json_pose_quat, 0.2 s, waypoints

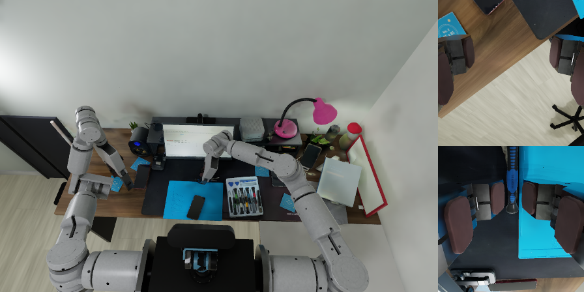R 554 74 30, 0 30 -95, -100 9 2, 32. L 436 449 219, -10 -1 -99, -64 -76 7, 102. Camera -104 -39 1334, 57 1 -82, 3 -100 1
{"right": {"position": [0.554, 0.074, 0.030], "rotation": [0.103, -0.667, 0.730, 0.111], "gripper": 0.032}, "left": {"position": [0.436, 0.449, 0.219], "rotation": [0.023, 0.938, -0.343, -0.044], "gripper": 0.102}}

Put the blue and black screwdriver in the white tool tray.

{"right": {"position": [0.554, 0.074, 0.026], "rotation": [0.105, -0.667, 0.729, 0.112]}}
